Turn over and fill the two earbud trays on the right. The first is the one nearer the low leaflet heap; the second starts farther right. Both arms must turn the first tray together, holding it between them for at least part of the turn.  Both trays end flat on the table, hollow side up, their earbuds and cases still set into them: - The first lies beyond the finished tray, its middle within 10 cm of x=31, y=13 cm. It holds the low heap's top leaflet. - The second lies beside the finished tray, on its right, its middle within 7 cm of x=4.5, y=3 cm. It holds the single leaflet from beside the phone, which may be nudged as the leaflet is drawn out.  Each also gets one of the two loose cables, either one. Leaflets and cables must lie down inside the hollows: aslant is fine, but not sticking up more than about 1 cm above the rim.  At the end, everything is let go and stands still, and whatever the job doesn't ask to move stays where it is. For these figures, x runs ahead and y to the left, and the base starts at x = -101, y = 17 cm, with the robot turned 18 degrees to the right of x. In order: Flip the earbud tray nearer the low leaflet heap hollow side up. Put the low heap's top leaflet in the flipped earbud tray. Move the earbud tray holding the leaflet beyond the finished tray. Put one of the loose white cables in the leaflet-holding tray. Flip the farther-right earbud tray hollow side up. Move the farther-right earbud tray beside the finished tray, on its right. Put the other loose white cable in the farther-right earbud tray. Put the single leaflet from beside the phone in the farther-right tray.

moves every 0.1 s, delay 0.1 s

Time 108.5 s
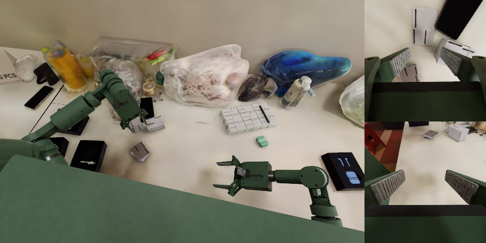C558 R537684301426564519525500597084e593635210 L447692364507600501582494557067e392618307 E512558

L488507513499506506500e497479522
L491504508500503504500e498487512
L496501503e499496504
hold
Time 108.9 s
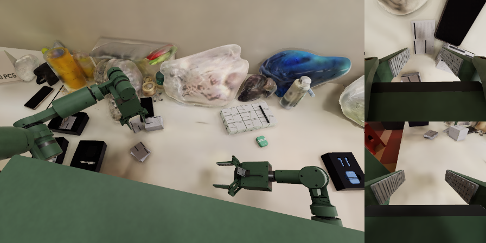C558 R537684301426564519525500597084e593635210 L444694368500600500586500550069e390610316 E512558

hold
hold
hold
L500510500e502503498
L499528499500498500500e504508494
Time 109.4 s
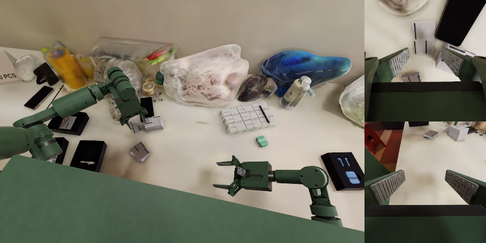C558 R537684301426564519525500597084e593635210 L444694368500600500586500550069e390610316 E512558

L500500500500500500500
L500500500
hold
hold
